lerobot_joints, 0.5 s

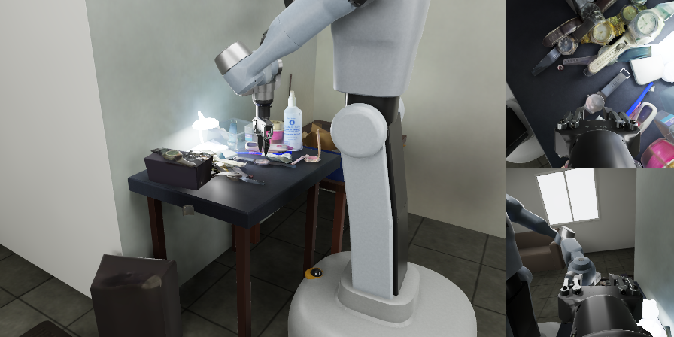R joints 37 17 -88 84 79 12 -74, 430 -213 405, 0 95 -31, 99 -4 -13, 55. L joints 8 -84 55 -76 -148 -37 -81, 384 -90 52, -1 1 -100, 83 -56 -2, 39. Camera -276 1160 592, 45 -80 -40, -87 -49 0
{"right_j1.pos": 37.0, "right_j2.pos": 16.9, "right_j3.pos": -88.5, "right_j4.pos": 83.7, "right_j5.pos": 78.8, "right_j6.pos": 11.9, "right_j7.pos": -74.1, "right_grip.pos": 54, "left_j1.pos": 7.7, "left_j2.pos": -84.0, "left_j3.pos": 54.8, "left_j4.pos": -75.9, "left_j5.pos": -147.9, "left_j6.pos": -36.9, "left_j7.pos": -80.7, "left_grip.pos": 37}

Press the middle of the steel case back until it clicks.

{"right_j1.pos": 37.0, "right_j2.pos": 16.9, "right_j3.pos": -88.5, "right_j4.pos": 83.7, "right_j5.pos": 78.8, "right_j6.pos": 11.9, "right_j7.pos": -74.1, "right_grip.pos": 54, "left_j1.pos": 3.5, "left_j2.pos": -84.4, "left_j3.pos": 54.4, "left_j4.pos": -81.4, "left_j5.pos": -148.0, "left_j6.pos": -40.7, "left_j7.pos": -86.1, "left_grip.pos": 58}
